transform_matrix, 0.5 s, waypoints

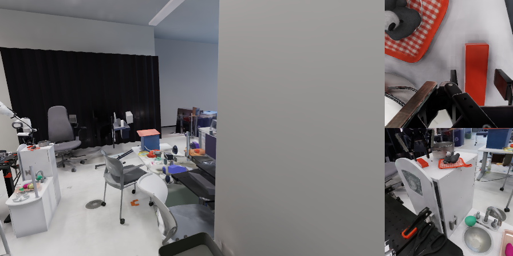R 489 32 32, -1 -1 -100, -94 33 0, 51. Camera 1527 -2984 790, 36 91 -22, 93 -36 0
matrix: -0.334 -0.943 -0.006 0.489 -0.943 0.334 -0.006 0.032 0.007 0.003 -1.000 0.032; gripper: 0.051

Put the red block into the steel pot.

matrix: -0.326 -0.945 -0.005 0.493 -0.945 0.326 -0.005 0.037 0.006 0.004 -1.000 0.015; gripper: 0.050
